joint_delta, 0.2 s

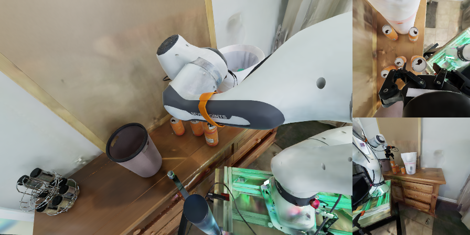R joints 31 -37 33 -143 3 109 -83, 314 -192 253, -17 -21 -96, -76 65 0, 87. Camera 229 228 725, 34 -60 -73, -94 -21 -27

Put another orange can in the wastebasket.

R497515519474502536519500
